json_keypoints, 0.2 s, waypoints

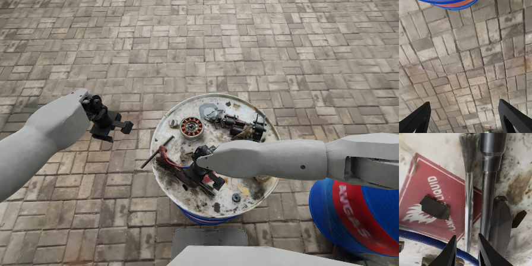R 380 77 42, 3 15 -99, -78 63 7, 22. L 518 416 126, 0 0 -100, -97 22 0, 69. Base. Head 0 64. Camera 162 59 837, 45 1 -89, 1 -100 -1
{"right": {"points": [376.2, 59.8, 161.1, 396.1, 64.2, 41.0, 363.6, 90.5, 43.9]}, "left": {"points": [518.3, 415.5, 246.2, 474.7, 426.1, 126.2, 561.8, 406.0, 126.1]}, "base": [0.0, 0.0, 0.000], "head": [0.000, 1.109]}

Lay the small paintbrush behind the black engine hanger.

{"right": {"points": [376.9, 59.9, 160.7, 397.4, 64.3, 40.6, 363.9, 91.2, 43.6]}, "left": {"points": [518.2, 415.3, 246.2, 474.1, 426.1, 126.2, 562.4, 406.0, 126.1]}}
